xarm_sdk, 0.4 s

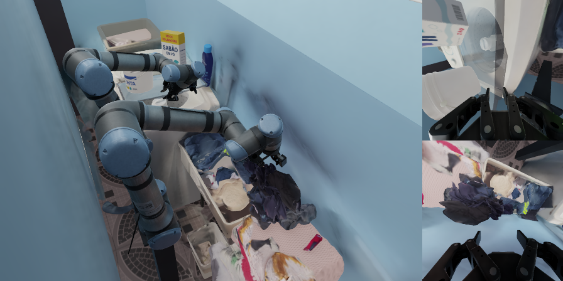R 483 -305 441, 35 33 -88, -27 93 24, 87. L 267 352 417, -39 61 -69, -3 -76 -65, 36. Camera -124 -990 1306, 33 67 -66, 89 -45 0
right.set_servo_cartesian([483.3, -304.7, 441.4, 164.4, 24.5, -170.3])
right.set_gripper_position(845)
left.set_servo_cartesian([267.2, 352.0, 417.4, -136.6, 18.2, 14.3])
left.set_gripper_position(347)

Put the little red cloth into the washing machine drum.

right.set_servo_cartesian([491.4, -496.9, 397.9, 173.8, 12.9, -186.2])
right.set_gripper_position(850)
left.set_gripper_position(336)
